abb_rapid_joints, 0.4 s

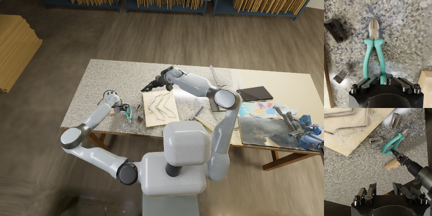R joints 66 75 -101 77 -43 36 17, 582 158 251, 22 68 -70, -79 54 28, 40. L joints 132 28 -90 -92 31 -44 44, 547 331 25, 25 -11 -96, -13 98 -15, 14. Camera -148 43 1234, 50 -1 -87, -5 -100 -2
T_ROB_R: MoveAbsJ [66.5,75.1,-100.6,76.7,-43.5,35.6,16.5], vmax, fine, tool0;
T_ROB_R: g_MoveTo 39.6;
T_ROB_L: MoveAbsJ [132.2,28.3,-89.5,-92.3,30.7,-43.8,43.9], vmax, fine, tool0;
T_ROB_L: g_MoveTo 13.6;

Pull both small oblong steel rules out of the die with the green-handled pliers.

T_ROB_R: g_MoveTo 40.0;
T_ROB_L: MoveAbsJ [132.3,28.2,-89.4,-92.0,30.7,-44.4,43.5], vmax, fine, tool0;
T_ROB_L: g_MoveTo 31.8;
